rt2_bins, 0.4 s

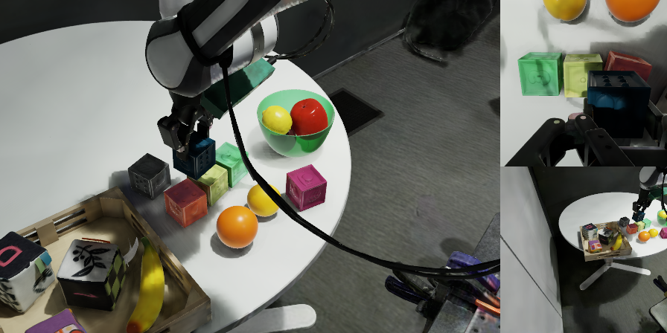R 656 -72 139, 5 0 -100, 2 100 0, 51. Camera 121 525 824, 42 -60 -68, -82 -57 0

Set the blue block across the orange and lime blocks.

0 128 128 127 128 128 128 221
